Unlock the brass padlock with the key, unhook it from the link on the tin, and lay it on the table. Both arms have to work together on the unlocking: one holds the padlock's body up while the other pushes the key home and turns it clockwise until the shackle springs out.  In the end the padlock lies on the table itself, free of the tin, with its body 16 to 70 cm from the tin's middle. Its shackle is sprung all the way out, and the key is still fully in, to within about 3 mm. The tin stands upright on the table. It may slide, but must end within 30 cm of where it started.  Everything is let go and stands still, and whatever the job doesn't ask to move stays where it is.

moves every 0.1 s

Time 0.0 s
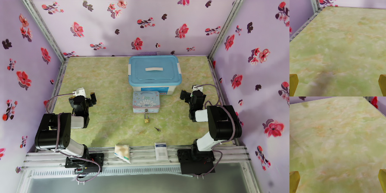C559 R585719390518544588598502479093 L409715379469537587595507531093

R491500488498496499486
R481499476497492499486
R475498467496489498492
R469494465496486498485
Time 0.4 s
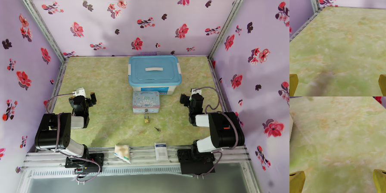C559 R580719382513546588599501485076 L409715379469537587595507531093

R469495466495486497486
R470500464493486497493
R470504461492486496485
R471508459490486496485
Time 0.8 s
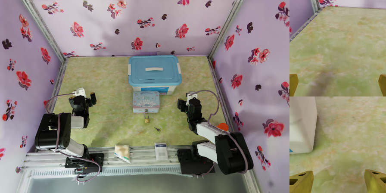C559 R570715372500547588600500500055 L409715379469537587595507531093

R473510459490486495492
R475510458489487495485
R476512457489488494486
R478512457489489494493
